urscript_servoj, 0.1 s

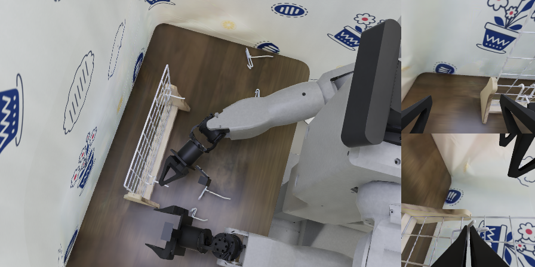R joints 4 -13 32 96 75 27 10, 468 129 216, 47 86 -20, 21 11 97, 4. L joints -30 3 4 -125 5 27 0, 445 260 278, 92 3 -38, 4 -100 2, 89. Camera 311 264 1431, 7 -24 -97, -96 -28 0
servoj([0.0725, -0.2233, 0.5539, 1.6745, 1.3103, 0.4671, 0.1830]) # right
rq_move(244) # right
servoj([-0.5323, 0.0450, 0.0619, -2.1826, 0.0890, 0.4690, -0.0009]) # left
rq_move(2) # left

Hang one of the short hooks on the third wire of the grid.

servoj([0.0302, -0.1939, 0.5590, 1.6214, 1.2849, 0.5218, 0.1005]) # right
rq_move(255) # right
servoj([-0.5290, 0.0447, 0.0606, -2.1848, 0.0885, 0.4732, -0.0017]) # left
rq_move(3) # left
